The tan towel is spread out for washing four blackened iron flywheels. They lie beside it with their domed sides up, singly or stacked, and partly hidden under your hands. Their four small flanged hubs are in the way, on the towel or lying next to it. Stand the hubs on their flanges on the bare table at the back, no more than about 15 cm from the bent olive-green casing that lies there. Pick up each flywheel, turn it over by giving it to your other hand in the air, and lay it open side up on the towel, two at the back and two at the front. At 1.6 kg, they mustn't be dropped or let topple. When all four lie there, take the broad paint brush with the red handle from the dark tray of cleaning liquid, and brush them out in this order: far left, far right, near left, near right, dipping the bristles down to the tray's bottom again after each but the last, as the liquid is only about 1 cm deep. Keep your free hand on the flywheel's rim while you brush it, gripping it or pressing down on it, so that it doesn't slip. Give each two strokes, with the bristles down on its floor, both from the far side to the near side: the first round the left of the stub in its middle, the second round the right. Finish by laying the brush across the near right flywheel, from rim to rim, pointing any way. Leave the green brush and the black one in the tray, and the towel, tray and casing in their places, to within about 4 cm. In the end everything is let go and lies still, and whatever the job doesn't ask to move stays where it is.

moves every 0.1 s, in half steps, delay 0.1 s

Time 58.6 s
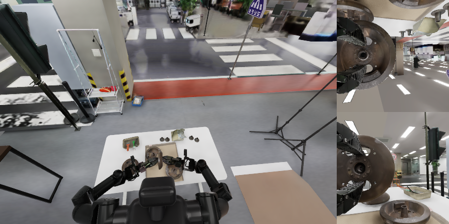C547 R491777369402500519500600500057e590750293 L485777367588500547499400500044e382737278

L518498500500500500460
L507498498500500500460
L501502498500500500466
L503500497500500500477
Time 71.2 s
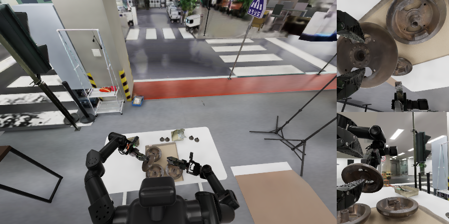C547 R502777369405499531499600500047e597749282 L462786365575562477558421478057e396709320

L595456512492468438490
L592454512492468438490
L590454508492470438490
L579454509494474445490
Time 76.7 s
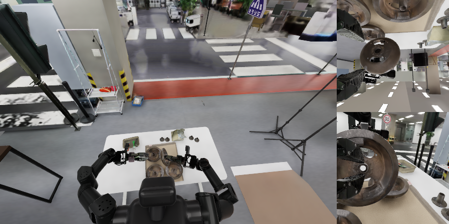C547 R498785377414541529545589508024e596746292 L462778373597523513523403501054e385721304

R527502567517490436490 L406530541500486562500e471468481
R530506570517490436490 L404534540500486562500e480474486
R528508573516488435490 L406530541500484560500
R529506574516490435490 L403532541500484562500
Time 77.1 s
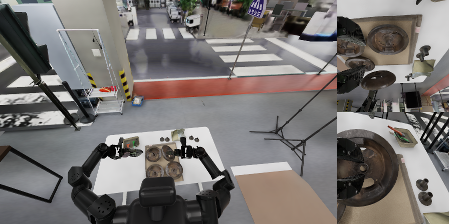C547 R505789388439574528579558520024e592739309 L444782382577560522561421505044e380713301

R531506575517490436490 L401532540498486564500
R530508573517490436490 L403530538497486563500
R527524562514494446490 L404530540498486561500
R523536551510496457490 L405530538498486561500
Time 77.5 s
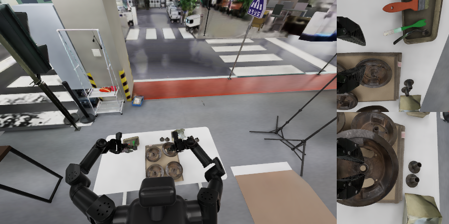C547 R510793400473591532594516531024e581731324 L426786392541586529588454513044e379709303

R521556531506498474490 L407530537498486561500
R519566521504502485490 L407530537498486561500
R517564514504504493490 L422534528499488548500
R516562509502504494490 L435536521498490537500
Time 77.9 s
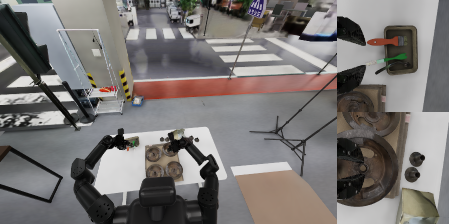C547 R511805404485593534594502534024e573731328 L410790401502595531597491522044e384707309

R514542509502502494490 L451540509496492523500
R515526510502504494490 L471542504497496510500
R514516514504504495490 L473532495496498507500
R514514514504504495490 L475522489495498506500
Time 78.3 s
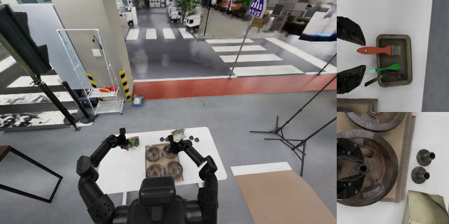C547 R511813403486593533594502534024e572732327 L406795405491595531597501525044e388709313

R515510513504504495521 L478514489498498506500e503512497
R517506511504502495521 L478512492498498506500e501512496
R520506507502502494519 L481514489496498505500
R527514502499502492509 L479514490498498506500
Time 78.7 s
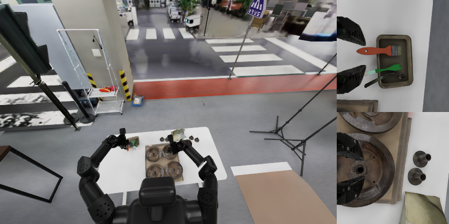C547 R510812405484592535594503534038e571733328 L405795405491595531597501525044e388710313

R528516500499504492500 L485508493
R526516501501504493500 L491506495
R517514499 L496502499
R511508499 L497502497
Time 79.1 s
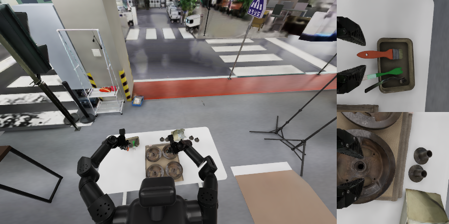C547 R512813405486593535594501533044e571733327 L403797404489595530597504525044e388710313

R506504500
R506502500
R503502500
hold
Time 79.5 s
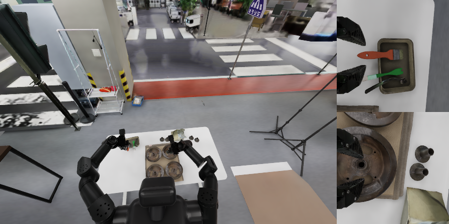C547 R513814405487593536595500533044e572733327 L403797404488595530597504525044e388710313

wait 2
L499510504497500500500
L498518509
L497532516494500500500
L493542518492500501500
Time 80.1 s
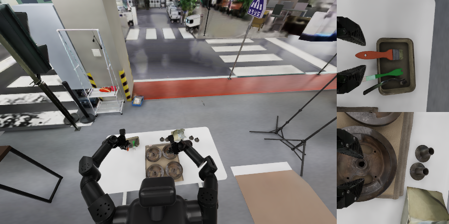C547 R513814405488593536595500532044e572733327 L402800405488595529597504525044e391711315

L494540513
L491534511
L494528508
L498524506
